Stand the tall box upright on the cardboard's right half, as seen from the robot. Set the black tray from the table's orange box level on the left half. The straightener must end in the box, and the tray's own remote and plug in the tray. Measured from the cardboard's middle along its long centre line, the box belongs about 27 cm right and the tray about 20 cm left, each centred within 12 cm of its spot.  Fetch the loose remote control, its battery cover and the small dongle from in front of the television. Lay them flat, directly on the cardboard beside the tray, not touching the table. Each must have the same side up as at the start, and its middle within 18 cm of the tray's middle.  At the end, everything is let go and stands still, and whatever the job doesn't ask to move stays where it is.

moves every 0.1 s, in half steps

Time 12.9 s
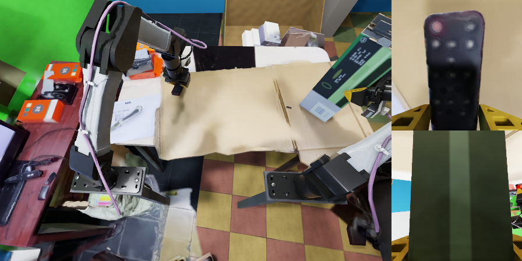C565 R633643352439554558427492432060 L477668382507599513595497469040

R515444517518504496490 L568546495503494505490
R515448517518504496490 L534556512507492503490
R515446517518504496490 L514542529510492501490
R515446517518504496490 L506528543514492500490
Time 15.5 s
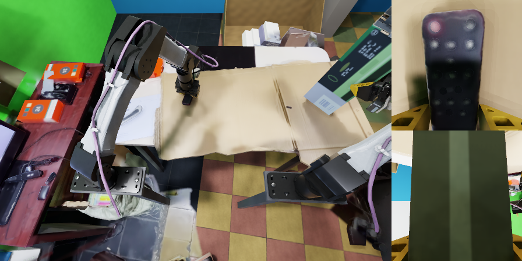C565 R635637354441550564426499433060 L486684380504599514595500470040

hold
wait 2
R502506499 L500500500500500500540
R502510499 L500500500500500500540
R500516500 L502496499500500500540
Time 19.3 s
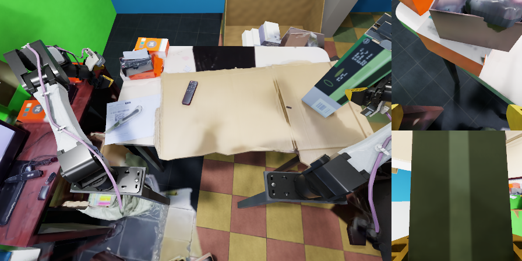C565 R635643355442549565426500433060 L389673407557567547557508418092

R501504497 L549488507491504475500
R501504497 L549488500491504475500
R501504497 L550488497491504475500
R499504498 L549486495491504475500
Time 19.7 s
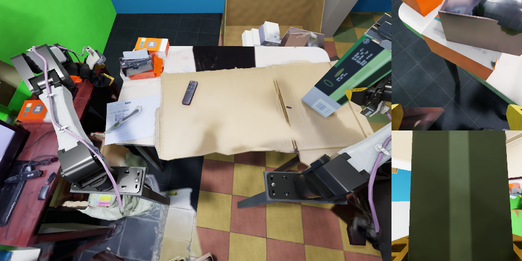C565 R635643355442549565426500433060 L389674410558567547558507419092

R499504498 L551486494492504476500
R499504498 L550484493492504476500
R499504498 L549484491492506476500
R499504498 L547484489495506477500
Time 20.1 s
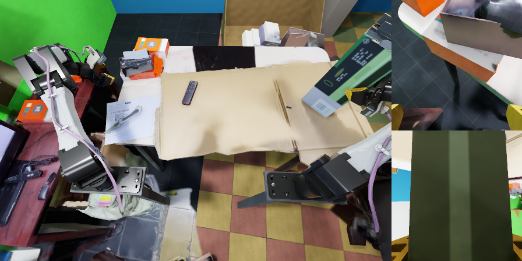C565 R635643355442549565426500433060 L389674410558567546558506419092

R501504497 L546484490495506477500
R501504497 L546486487495506477500
L545488489494504480500
L532490491497504483500
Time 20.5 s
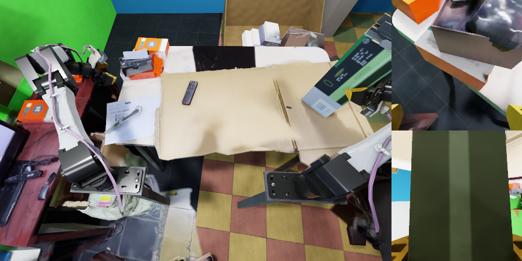C565 R635643355442549565426500433060 L393673410563564544557501418092

L519492493497502488500
L504488500500500493500
L497492502
L492494505
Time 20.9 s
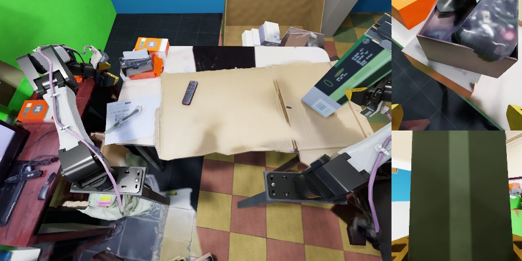C565 R635643355442549565426500433060 L396673408566561542556497417092

L492496505
L492496505
L493498504
L495500503
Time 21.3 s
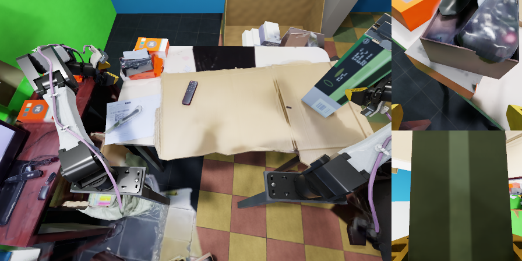C565 R635643355442549565426500433060 L396672409566561543556498417092

hold
hold
hold
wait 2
R499502498498500501535 L516494499
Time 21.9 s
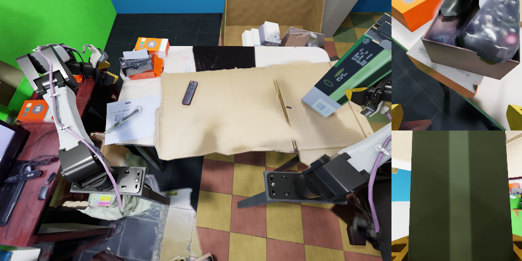C565 R635643355442549565426500433062 L396672409566561543556498417092

R499502498498500501535 L535484499
R499502498498500501529 L539482502
L534458524509502506500
R506500494 L518440548517502513500
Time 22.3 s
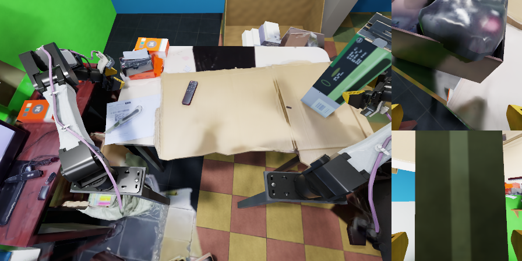C565 R635644355442549564426500433093 L402678405569562539556489418092

R511496488 L509438549517502513500
R521492480 L513448544514500510500
R535484473 L521456541510500508500
R550476464503500493500 L518458536510500508500
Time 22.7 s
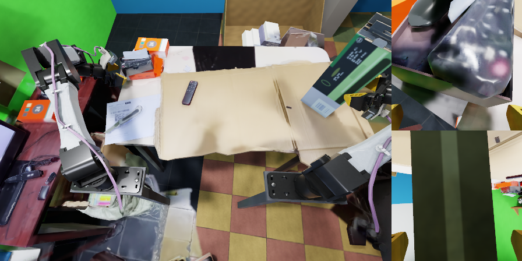C565 R636644352440549563426496433093 L405675409568561541556493417092

R552472455503498493500 L509458530508500509500
R547472451502498496500 L499458524508500509500
R542474450 L492460521508498509500
R531476455 L492460521510500508500
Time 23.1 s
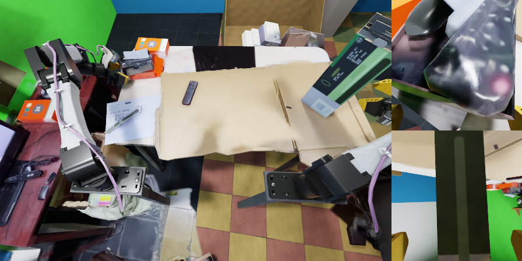C565 R645642345442550565424498434093 L407675410568561540556493417092

R525476461 L491460520511500510500
R513480475 L495462518510500508500
R506484487 L497468514507500507500
R502488496 L499484510505500504500
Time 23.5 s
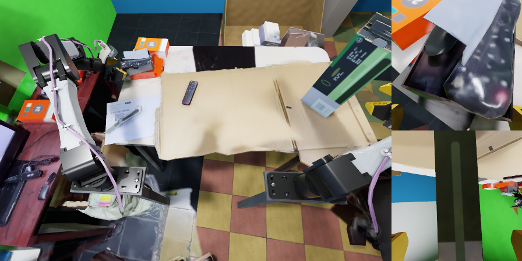C565 R647640341441549564425497434093 L406669413566562543556498417092

R503490498
R506490499 L502516492
R507490500502498496500 L502514492
R507492500 L501512494
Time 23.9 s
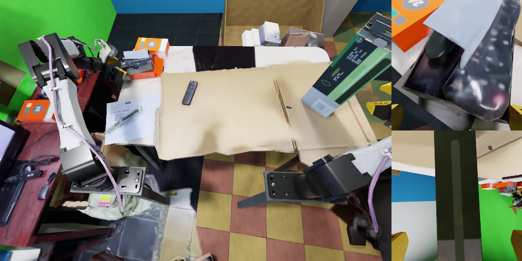C565 R647639341441550564426498433093 L406669413565562543556499417092

R504494500 L500508496
L501508497
L501508497
L501506497
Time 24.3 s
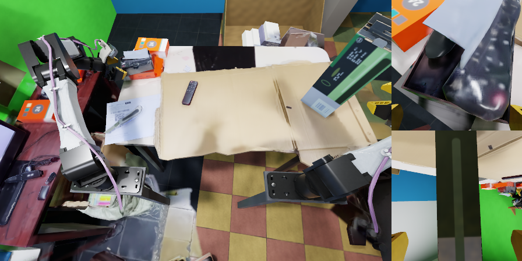C565 R647639341441550564426499433093 L406669413565562543556499417092

L501508497
L501506497
L501506497
L501506497
L501506497
L506506501
L509506506
L508506505
L508506505
L509506506
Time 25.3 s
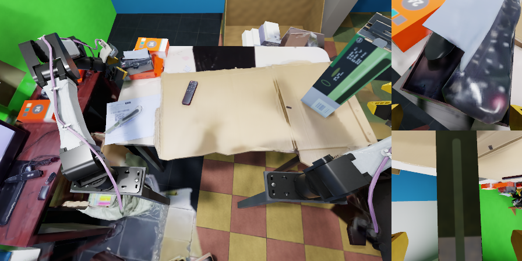C565 R647639341441550564426499433093 L407669413566562543556498417092

L510506508
L514506510
L517506513
L524506511
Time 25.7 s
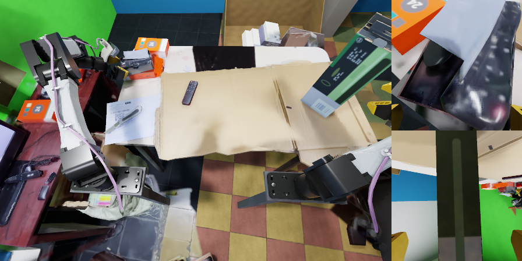C565 R647639341441550564426499433093 L409669414566562543556498417092

L528506511
L534506502
L541506493
L542494492
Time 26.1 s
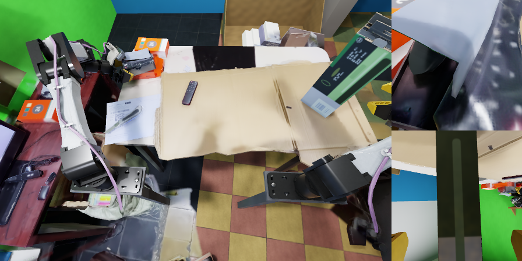C565 R647639341441550564426499433093 L413673413567562542556496417092

L542472500
L544472503
L539472506
L522472512505500504500
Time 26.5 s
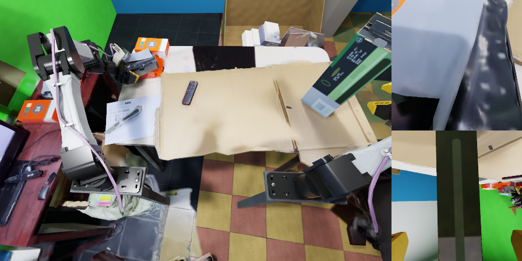C565 R647639341441550564426499433093 L421673410567562541556496417092

L508472514505500504500
L501472513
L500472512
L500472512
L500472512
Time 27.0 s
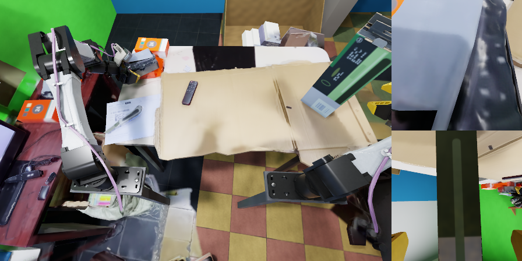C565 R647639341441550564426499433093 L421673411567562541556496417092

L499474510
L499474510
L499482506
L498494501
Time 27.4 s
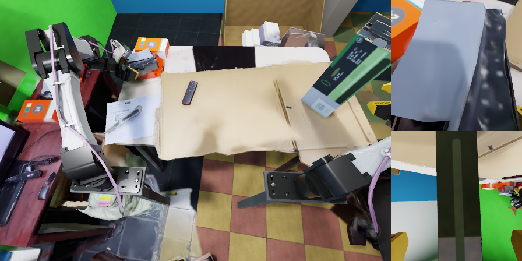C565 R647639341441550564426499433093 L421670413565562543556499417092

hold
L501506497
L501504497
L501504497
L501504497
L501504497
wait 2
L500502500500500500491
L500502500500500500491
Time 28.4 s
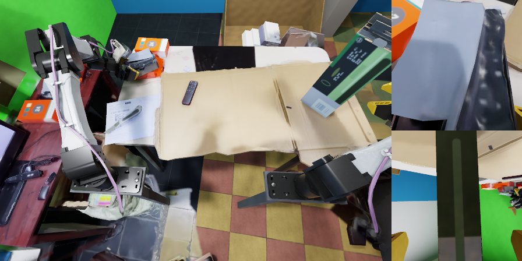C565 R647639341441550564426499433093 L421670412565562543556499417088

L500502500500500500482
L500502500500500500482
L500502500500500500491
L500502500499500498491
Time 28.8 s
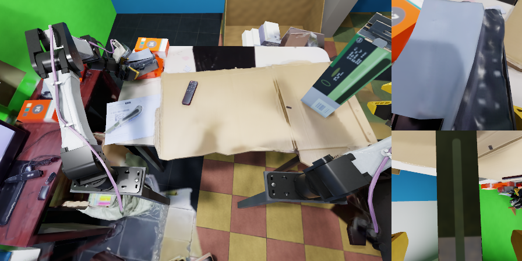C565 R647639341441550564426499433093 L421670412565562543556499417087

L500502500499500498491
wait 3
L500498500
L499492498
L500484496
L501476494
L501462490
L500448488
L505436490
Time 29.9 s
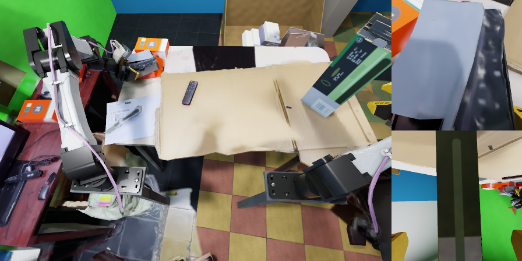C565 R647639341441550564426499433093 L422669410566563541556496417086

L507426496506498501490
L521432499507496503490
L534446502508494502490
L554462507508492502490
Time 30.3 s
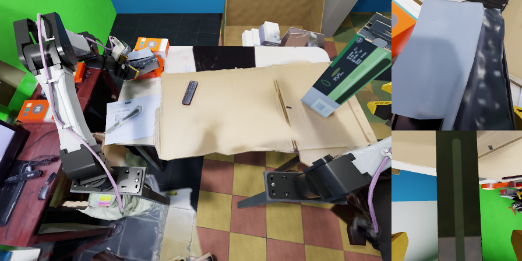C565 R647639341441550564426499433093 L424663407565564541557494418086

L563474510510490501490
L570474513511486503490
L570470518517482504490
L575464519519478504490
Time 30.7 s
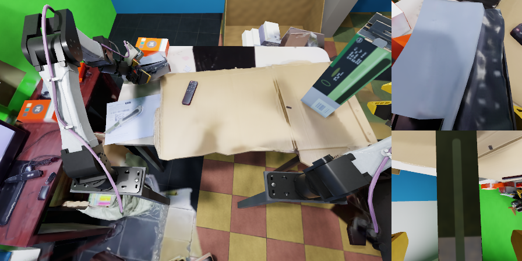C565 R647639341441550564426499433093 L437666402564566539560489421086

L580460523522476505490
L588460520524472504490
L593460520524470504490
L597460512525466503490
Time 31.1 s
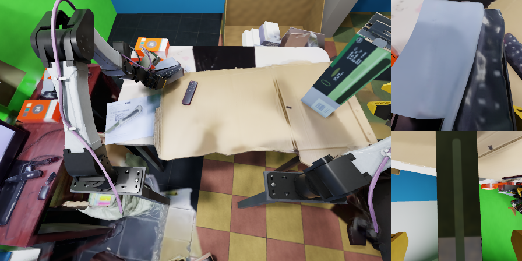C565 R647639341441550564426499433093 L455669395558569544567490427086

L599458511527462502490
L598454505529458501490
L596450506531456500490
L592446504529452498490
